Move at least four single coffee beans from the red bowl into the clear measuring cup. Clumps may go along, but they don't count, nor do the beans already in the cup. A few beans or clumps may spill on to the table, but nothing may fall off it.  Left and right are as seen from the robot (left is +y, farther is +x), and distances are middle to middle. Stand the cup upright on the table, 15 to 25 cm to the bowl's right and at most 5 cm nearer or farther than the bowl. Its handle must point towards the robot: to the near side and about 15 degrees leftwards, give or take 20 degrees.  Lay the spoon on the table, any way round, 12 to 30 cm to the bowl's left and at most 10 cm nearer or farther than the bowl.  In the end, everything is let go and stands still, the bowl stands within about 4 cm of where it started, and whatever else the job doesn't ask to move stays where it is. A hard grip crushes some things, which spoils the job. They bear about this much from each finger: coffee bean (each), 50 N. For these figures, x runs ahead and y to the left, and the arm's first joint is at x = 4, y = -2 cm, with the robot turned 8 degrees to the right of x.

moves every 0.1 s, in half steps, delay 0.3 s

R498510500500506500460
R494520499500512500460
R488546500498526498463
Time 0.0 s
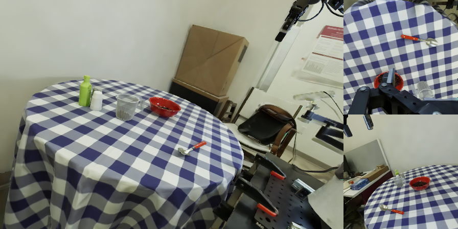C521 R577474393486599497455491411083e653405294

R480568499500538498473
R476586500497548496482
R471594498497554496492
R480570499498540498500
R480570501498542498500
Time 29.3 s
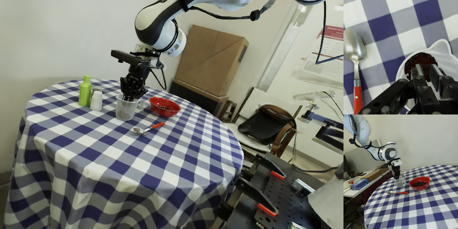C521 R473567406488597480415500552013e562438363

R502498500500500500506
R502498500500500500506
hold
hold
hold
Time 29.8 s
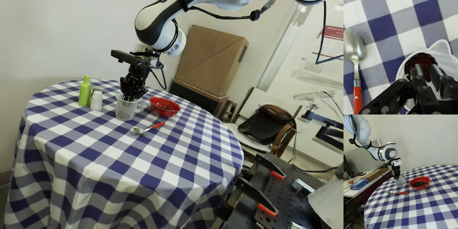C521 R473567406488597480415500552016e562438363

hold
hold
hold
hold
hold
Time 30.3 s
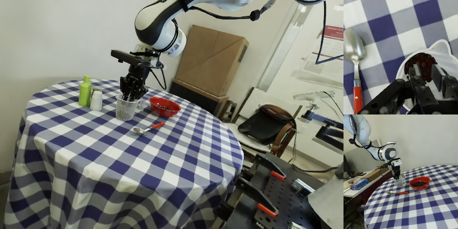C521 R473567406488597480415500552019e562438362

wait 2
R505480505506500497500
R507462509511500494500
R512436524522500486500
R517416532531500479500
R521422531531500477500
R520436525529502477500
R521464517520502483500
R520488511512504486500
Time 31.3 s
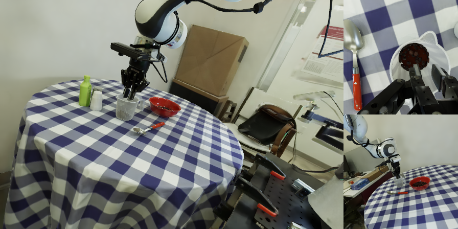C521 R473559410491599489414498551019e562434359

R519500507507504491500
R519504505505502491500
R517504503505502493500
R514502502505502493500
R510502500503502493500
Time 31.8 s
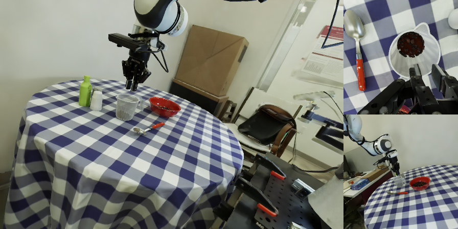C521 R473553412497600497414499551019e561431354

R506500497
hold
hold
hold
hold
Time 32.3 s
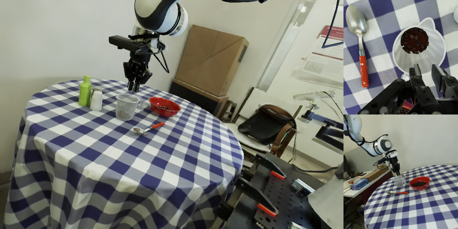C521 R475553413500600499415500552019e561431354

hold
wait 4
R512502512500500502538
R524502523500500502538
R545506540500500502535
R563508551500498502526
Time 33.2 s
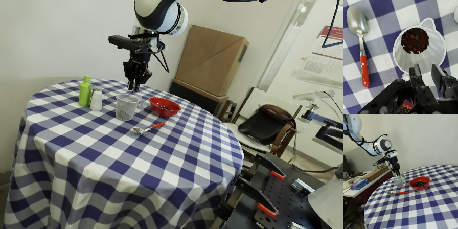C521 R476553413501600499415501552020e561431354

R572510558498496502517
R574516559499496504508
R572522558499496506500
R569526554499496506500
R550522535499496506500
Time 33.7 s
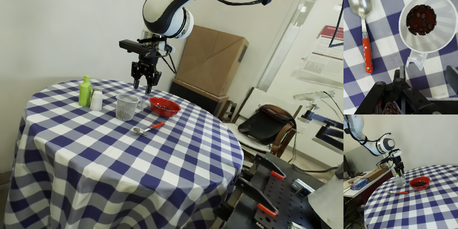C521 R485554421503600500415502553057e564430356

R548526535499496506500
R548530537499496506500
R556536546499496506500
R544532538499498508500
R538546537499498508500
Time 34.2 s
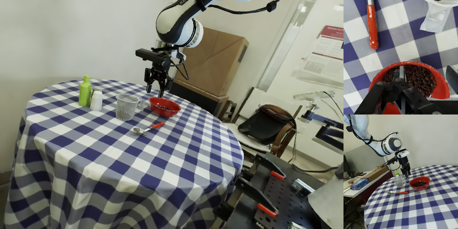C521 R497558431503600500415503553057e567430361

R529556532499498508500
R525562529497496509500
R518562527497498509500
R509548521499498508500
R499544516499498508500
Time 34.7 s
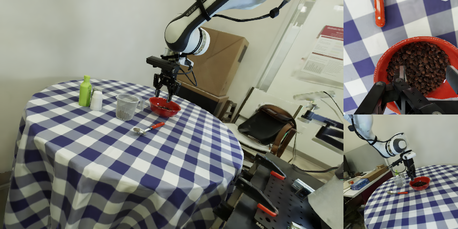C521 R508563439503600500415503553057e570431364

R492540511499498508500
R489540510499498508500
R490540512499498508500
R490538514499498508500
R490538516499498508500
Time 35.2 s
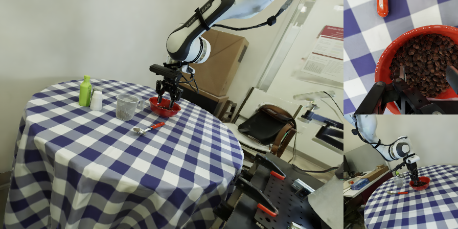C521 R512569441504600500415503553057e570434367

R488534516499498508500
R488532514499498508500
R486530512499498508500
R486526512499498508500
R486522512499498508500
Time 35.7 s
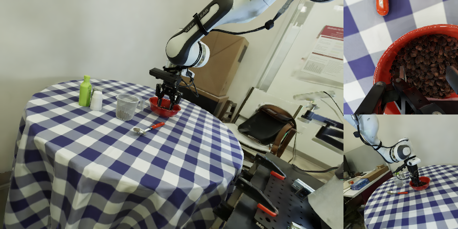C521 R512573441504600500415503552057e569436368

R486520512499498508500
R485518510499500508500
R485518510499500508500
R489518510499500506500
R493514507
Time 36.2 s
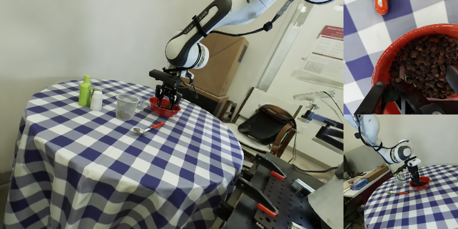C521 R512574441504600500415503552057e569437368

R494508503
R494500499
R495496497
R497496496
R501496496
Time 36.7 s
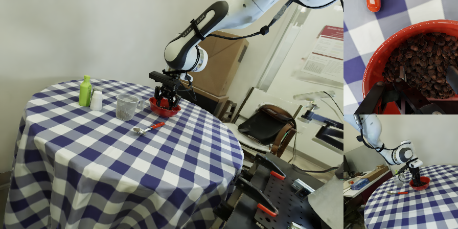C521 R511577443501600500415501552057e568439370

R504498497
R504498497
R504498497
R502498498
R501498496
R501498496
R502496498500500500460
R504494497500500500460
R504494497500500500460
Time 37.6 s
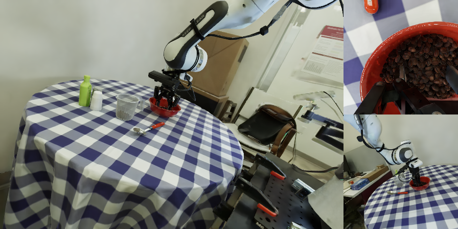C521 R510577443500600499415500552057e568440370

R504494497500500500462
R504484497500500500471
R503476495500500500481
R505478495500500500490
R507480493
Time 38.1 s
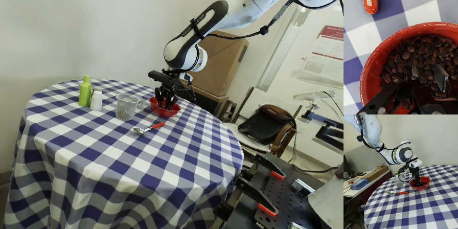C521 R510576443500600500415500552021e569439370

R507486493
R507490493
R507492493
R507494493
R507494493
